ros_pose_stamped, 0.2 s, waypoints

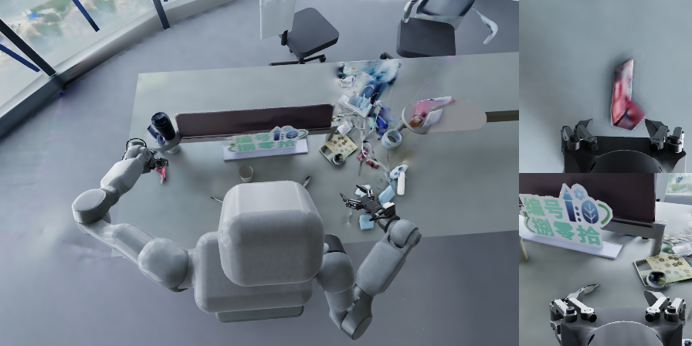R 300 -447 216, 75 33 -58, 39 -92 -1, 89. L 554 496 51, 21 1 -98, -16 99 -2, 78. Camera -27 -22 1292, 38 -2 -93, -7 -100 -1
right_pose: {position: {x: 0.3004, y: -0.4468, z: 0.2159}, orientation: {x: -0.871, y: -0.173, z: -0.449, w: 0.097}}
right_gripper: {position: 0.0894}
left_pose: {position: {x: 0.5538, y: 0.4959, z: 0.0505}, orientation: {x: -0.079, y: 0.991, z: -0.002, w: 0.105}}
left_gripper: {position: 0.0783}

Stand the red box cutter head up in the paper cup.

left_pose: {position: {x: 0.5539, y: 0.5043, z: 0.0473}, orientation: {x: -0.087, y: 0.992, z: 0.005, w: 0.097}}
left_gripper: {position: 0.0779}
